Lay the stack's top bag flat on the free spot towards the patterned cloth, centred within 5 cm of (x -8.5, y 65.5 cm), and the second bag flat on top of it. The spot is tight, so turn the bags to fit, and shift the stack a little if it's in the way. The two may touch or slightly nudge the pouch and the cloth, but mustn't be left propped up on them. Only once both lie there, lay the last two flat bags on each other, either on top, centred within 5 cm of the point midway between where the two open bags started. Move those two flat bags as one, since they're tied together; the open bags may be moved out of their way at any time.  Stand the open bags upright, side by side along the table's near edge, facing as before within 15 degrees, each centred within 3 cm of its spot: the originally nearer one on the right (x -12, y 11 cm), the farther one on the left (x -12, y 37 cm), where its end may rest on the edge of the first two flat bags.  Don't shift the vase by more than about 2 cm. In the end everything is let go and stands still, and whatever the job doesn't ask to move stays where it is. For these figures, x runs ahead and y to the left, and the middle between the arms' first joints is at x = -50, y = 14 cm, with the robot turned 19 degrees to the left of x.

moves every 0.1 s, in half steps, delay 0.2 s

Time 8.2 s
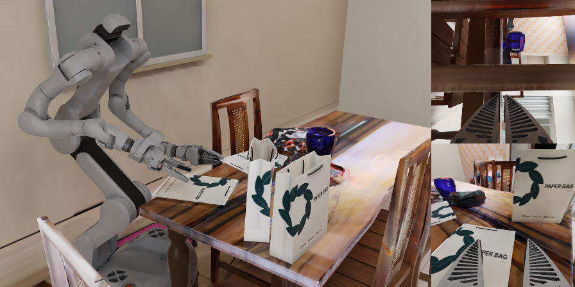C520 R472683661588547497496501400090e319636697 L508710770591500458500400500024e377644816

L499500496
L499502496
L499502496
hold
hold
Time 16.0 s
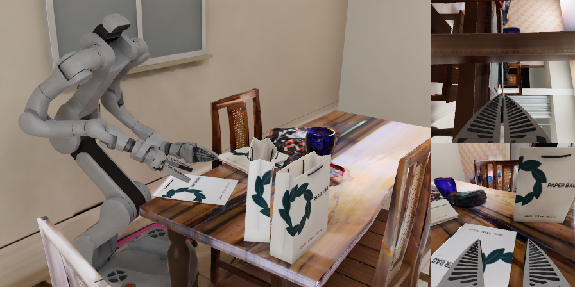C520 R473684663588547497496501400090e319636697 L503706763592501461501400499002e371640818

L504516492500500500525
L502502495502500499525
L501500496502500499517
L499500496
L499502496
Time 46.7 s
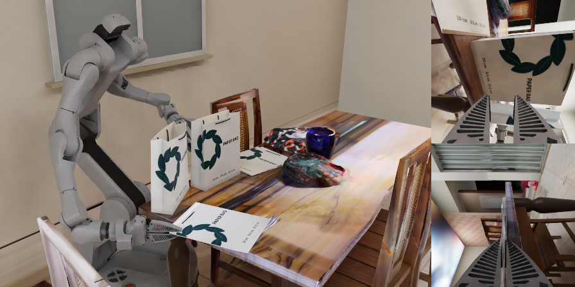C520 R467708598600500496500600500007e363651656 L473682741542525413511403478049e369622840

R496452506
R496472508
R496492508
hold
hold
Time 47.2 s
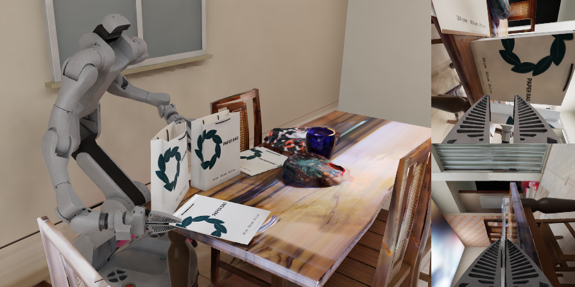C520 R467700599600500496500600500006e355652660 L473682741542525413511403478049e369622840

R500496500
R500496500
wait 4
R518494496
R535488491499500503495
R571474485499500504495
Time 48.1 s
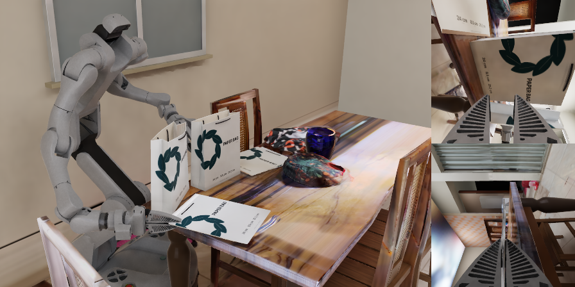C520 R468700599600500496500600501006e357652660 L473682741542525413511403478049e369622840

R594468483500500506495
R612470480500500506495
R622476479499500504495
R628482478499498504495
R630490476500500506495
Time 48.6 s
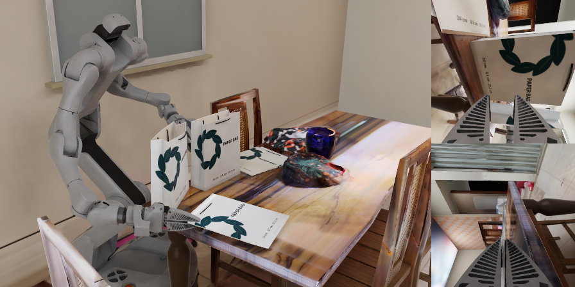C520 R490696595600507496493600501006e368652658 L473682741542525413511403478049e369622840

R622492472498500507495
R616492474498500505495
R589492476
R565490480499500503495
R534492488498500501540
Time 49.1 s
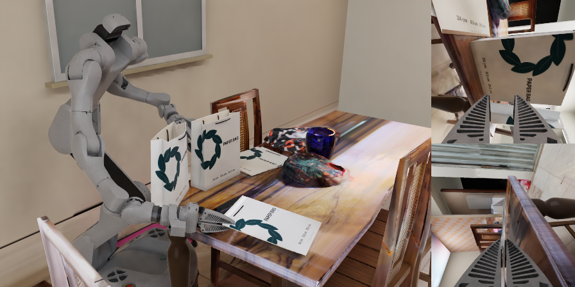C520 R517697590599513496487599502006e389648651 L473682741542525413511403478049e369622840

R514494493498500501540
R503508497498500511533
R500516500499500520511
R495522504501500532500
R491534505502500546500
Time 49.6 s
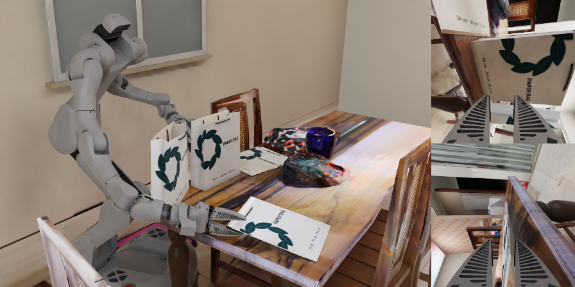C520 R521697588598520496480598502049e394646650 L473682741542525413511403478049e369622840

R477522508500498536500
R463512509500498523500
R438508506500500513500
R424500507
R428506507
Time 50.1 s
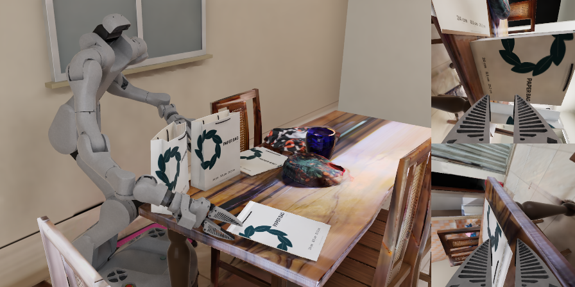C520 R513701588589545496455589503049e391648654 L473682741542525413511403478049e369622840

R441508507
R468506505
R489506504
R499504503
hold
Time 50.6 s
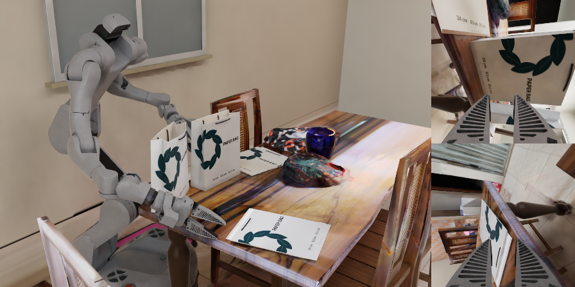C520 R502702589589546496454589503050e382651656 L473682741542525413511403478049e369622840

hold
R485494499
R470484500
R446468498
R430458500
R422456501
R420458504
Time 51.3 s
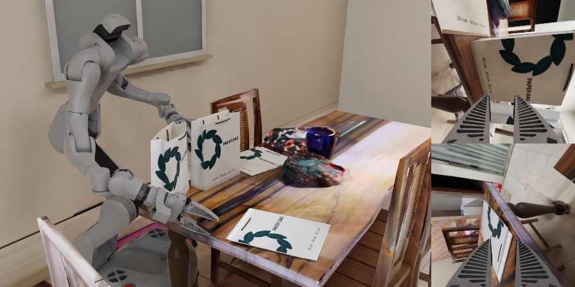C520 R492695589589546496454589503050e376652658 L473682741542525413511403478049e369622840

R437470504
R456480503
R477490500
R491498499
hold
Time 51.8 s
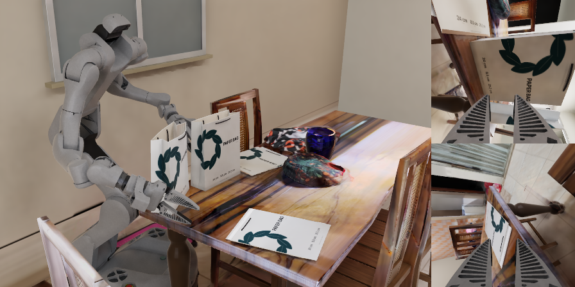C520 R479687589589546496454589503050e367653659 L473682741542525413511403478049e369622840

hold
hold
hold
hold
hold
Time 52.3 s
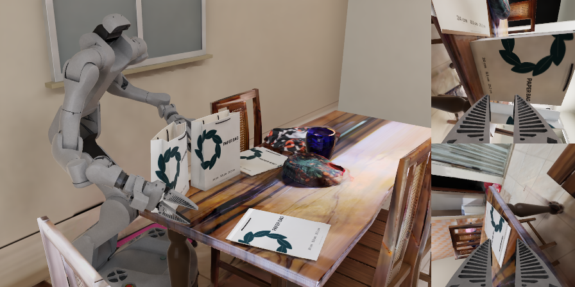C520 R479687589589546496454589503050e366653659 L473682741542525413511403478049e369622840

hold
hold
hold
hold
hold
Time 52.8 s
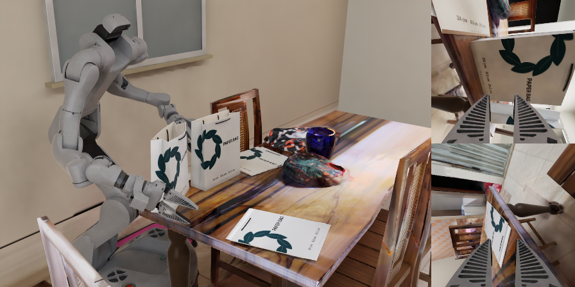C520 R479687589589546496454589503050e366653659 L473682741542525413511403478049e369622840

hold
hold
hold
hold
hold
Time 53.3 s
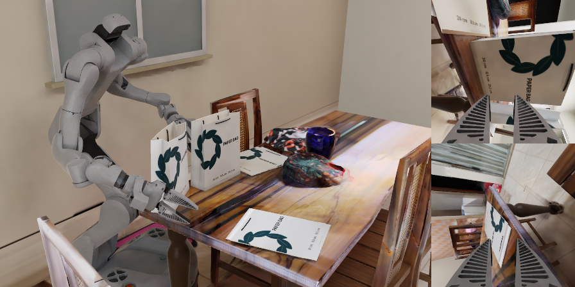C520 R479687589589546496454589503050e366653659 L473682741542525413511403478049e369622840

done
